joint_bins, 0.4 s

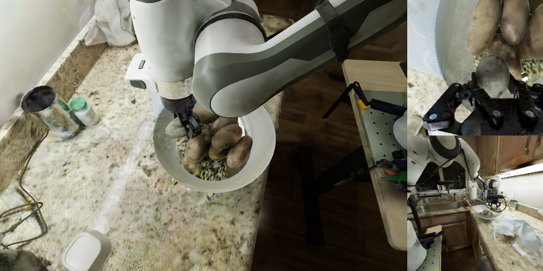R joints 11 33 -5 -92 3 125 -34, 687 78 87, 0 -1 -100, -61 79 0, 54. Camera 615 361 585, 4 -46 -89, -100 -7 -1

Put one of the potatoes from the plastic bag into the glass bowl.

128 131 128 127 128 132 128 43
